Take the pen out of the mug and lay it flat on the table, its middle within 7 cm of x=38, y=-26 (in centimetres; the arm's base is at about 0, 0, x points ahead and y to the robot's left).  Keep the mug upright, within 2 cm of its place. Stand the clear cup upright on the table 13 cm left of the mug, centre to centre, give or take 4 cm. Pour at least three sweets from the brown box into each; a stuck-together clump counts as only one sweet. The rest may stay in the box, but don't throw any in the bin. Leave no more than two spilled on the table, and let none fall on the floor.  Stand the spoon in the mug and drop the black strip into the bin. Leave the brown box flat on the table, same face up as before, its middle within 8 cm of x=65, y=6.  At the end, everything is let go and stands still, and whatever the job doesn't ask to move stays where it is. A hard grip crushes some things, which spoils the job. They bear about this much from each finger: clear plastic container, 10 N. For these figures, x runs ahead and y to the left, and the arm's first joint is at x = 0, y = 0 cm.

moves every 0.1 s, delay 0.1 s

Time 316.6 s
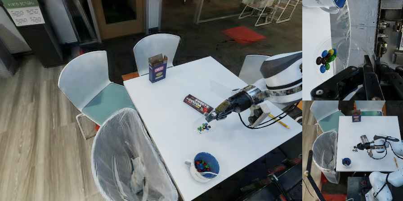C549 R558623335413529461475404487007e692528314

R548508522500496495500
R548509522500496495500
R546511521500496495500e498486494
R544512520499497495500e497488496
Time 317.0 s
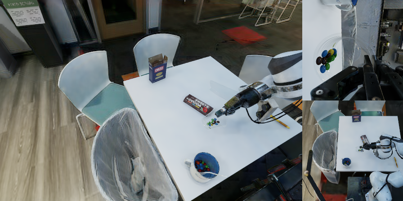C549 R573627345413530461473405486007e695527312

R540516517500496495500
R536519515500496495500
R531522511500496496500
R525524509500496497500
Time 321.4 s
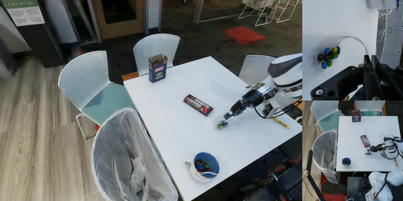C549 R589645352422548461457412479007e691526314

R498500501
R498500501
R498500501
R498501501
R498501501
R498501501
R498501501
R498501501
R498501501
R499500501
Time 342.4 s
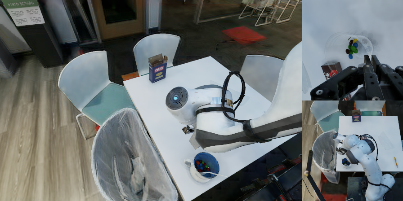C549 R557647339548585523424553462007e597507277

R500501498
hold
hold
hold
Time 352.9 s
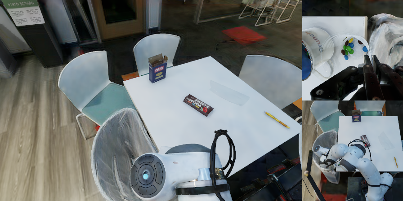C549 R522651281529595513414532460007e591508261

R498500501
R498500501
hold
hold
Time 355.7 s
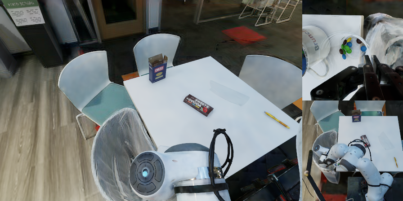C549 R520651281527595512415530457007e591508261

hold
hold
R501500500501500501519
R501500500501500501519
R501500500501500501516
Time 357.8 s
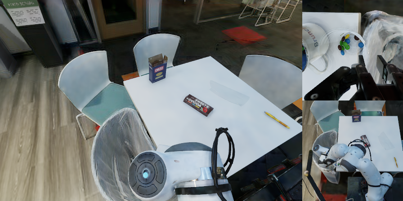C549 R517647281525596514414528458026e592506260

R506435508496501503500
R514428515493500506500
R529428525491500507500
R541429533491499508500
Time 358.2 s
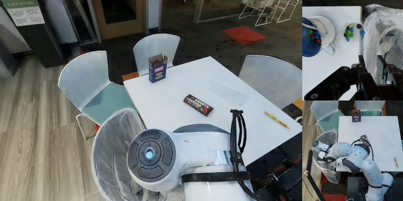C549 R517627286519597513412522459026e603496260

R553441539491499507500
R561452542492498508500
R566466544493498507500
R569475547494498507500
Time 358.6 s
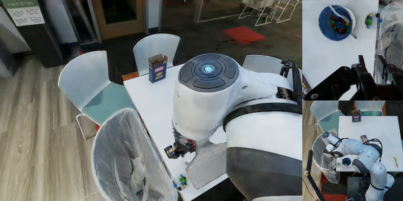C549 R532611301512599507410514458026e620485261

R570480548494498506500
R568481548495498507500
R563482546495498507500
R559482544496498507500
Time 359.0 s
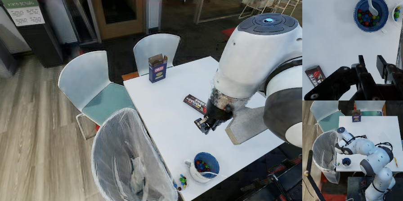C549 R553606317508600504410509458026e634479260

R550483538496498506500
R543484534497497506500
R532487526497497505500
R524489521497497504500
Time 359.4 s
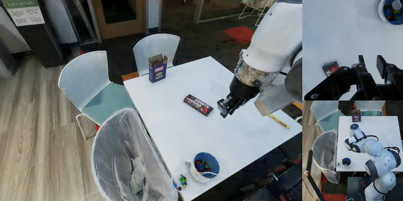C549 R567603328504600502409505458026e642477259

R515491515498498504500
R510493511498498503500
R504494506498498503500
R500495503498498502500
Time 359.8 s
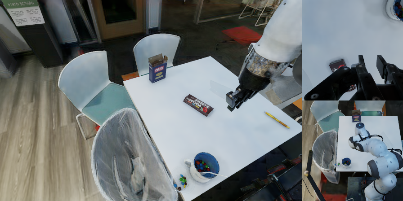C549 R573601333503600501410503457026e645476259

R498496501498498502500
R497496501498498502500
R497496501498498502500
R497496501498498502500
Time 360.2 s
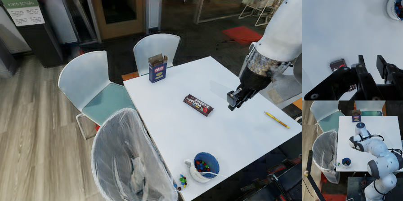C549 R574601333502600501410502457026e646476258

R498496502
R498497502
R498497501
R498498500
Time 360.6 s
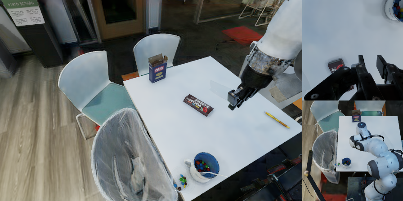C549 R573600334500600500410500456026e646476258

R498499500
hold
hold
hold
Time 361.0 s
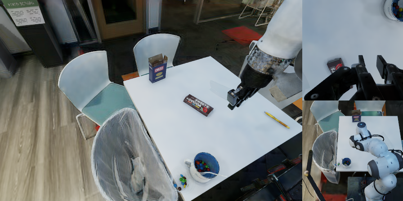C549 R573600334500600500411500455026e646476258

hold
hold
hold
hold
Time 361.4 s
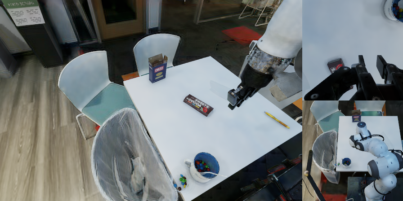C549 R573600334500600499410500455026e646476258

hold
hold
hold
hold
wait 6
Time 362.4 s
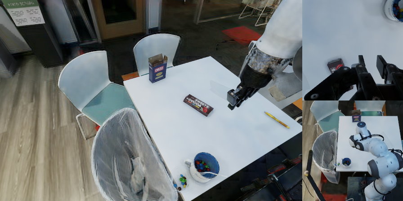C549 R573600334501600499410500455026e646476259

done
